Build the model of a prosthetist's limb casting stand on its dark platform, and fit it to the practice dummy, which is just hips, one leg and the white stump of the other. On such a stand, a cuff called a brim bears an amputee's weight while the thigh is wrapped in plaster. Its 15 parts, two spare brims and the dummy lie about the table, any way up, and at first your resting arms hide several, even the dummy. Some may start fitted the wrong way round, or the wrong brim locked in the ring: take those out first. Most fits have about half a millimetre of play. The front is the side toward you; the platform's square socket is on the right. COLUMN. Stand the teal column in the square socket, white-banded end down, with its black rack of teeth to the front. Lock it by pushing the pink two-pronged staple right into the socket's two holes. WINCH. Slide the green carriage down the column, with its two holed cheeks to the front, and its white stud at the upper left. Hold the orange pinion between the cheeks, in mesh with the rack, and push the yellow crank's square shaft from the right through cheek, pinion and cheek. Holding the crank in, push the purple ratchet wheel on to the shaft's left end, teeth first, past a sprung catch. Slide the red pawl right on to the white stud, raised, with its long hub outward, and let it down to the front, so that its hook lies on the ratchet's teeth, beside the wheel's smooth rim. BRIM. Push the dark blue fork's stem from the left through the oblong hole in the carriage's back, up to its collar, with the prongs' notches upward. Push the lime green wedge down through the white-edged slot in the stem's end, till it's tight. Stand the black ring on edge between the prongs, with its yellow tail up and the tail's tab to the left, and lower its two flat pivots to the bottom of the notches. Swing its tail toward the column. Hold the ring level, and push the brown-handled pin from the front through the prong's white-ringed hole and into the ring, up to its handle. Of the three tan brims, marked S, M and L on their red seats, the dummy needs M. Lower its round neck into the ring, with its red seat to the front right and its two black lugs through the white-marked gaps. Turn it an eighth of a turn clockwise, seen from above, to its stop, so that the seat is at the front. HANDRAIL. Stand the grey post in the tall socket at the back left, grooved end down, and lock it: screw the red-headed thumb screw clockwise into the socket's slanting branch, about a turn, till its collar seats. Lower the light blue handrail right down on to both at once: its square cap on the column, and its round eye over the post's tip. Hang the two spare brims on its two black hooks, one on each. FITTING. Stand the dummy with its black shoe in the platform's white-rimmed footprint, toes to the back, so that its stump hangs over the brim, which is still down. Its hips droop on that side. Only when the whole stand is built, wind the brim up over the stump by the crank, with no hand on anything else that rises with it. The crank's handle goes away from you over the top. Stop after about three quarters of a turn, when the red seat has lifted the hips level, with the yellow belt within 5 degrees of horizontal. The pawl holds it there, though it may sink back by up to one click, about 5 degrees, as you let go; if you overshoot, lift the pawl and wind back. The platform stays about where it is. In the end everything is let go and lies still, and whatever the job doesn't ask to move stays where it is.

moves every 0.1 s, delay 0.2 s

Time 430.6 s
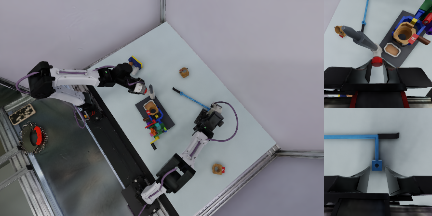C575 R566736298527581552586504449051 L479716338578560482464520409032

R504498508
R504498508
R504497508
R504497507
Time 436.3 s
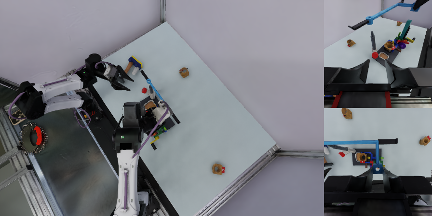C575 R498677285557573537556499417029 L462697340594512469469501405050

R505506499505503499490
R506496500507503499490
R506489502508503499490
R505489501507503499490
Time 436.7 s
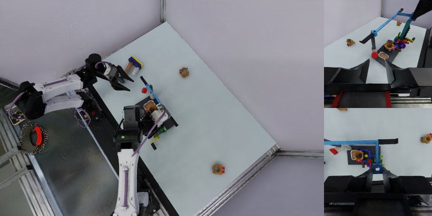C575 R497685284558574535556495417029 L462697340594512469469500405050

R505491500506503499490
R505491500506503499490
R505492500506503499490
R504495499504502499490
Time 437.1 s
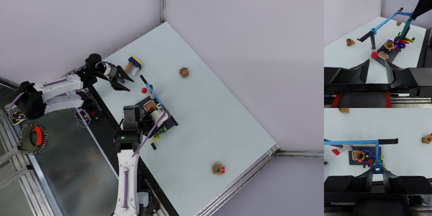C575 R498684284558573536556497417029 L462697339594513469469500405050

R503499499
R502502500
R501503500
R501503500
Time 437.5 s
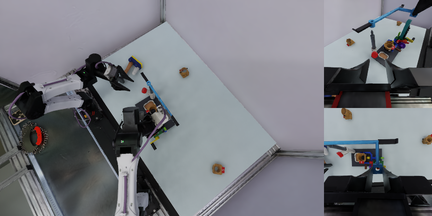C575 R498681284559570539554501416029 L462697339594513469469500405050

R501503500
R501502500
R501502500
R500502500
R500502500
R499502500
R499502500
R499502500
R499502500
R499502500
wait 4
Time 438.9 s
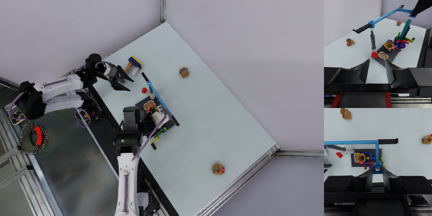C575 R499682284559571538554501416029 L462697339594513469469500405050

R500500500
R500501501
R501502501500500501490
R501503502
R502504502
R502506502501501501490
R502507502
R502507502
R502505503501501501490
R502503503
R501502503
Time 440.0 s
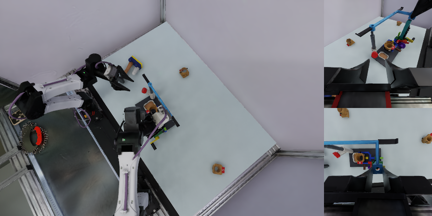C575 R499684284560571537553499415029 L462697339594513469469500405050

R501501503
R501501503
R501501503
R501501503
R501501503
R500501502
hold
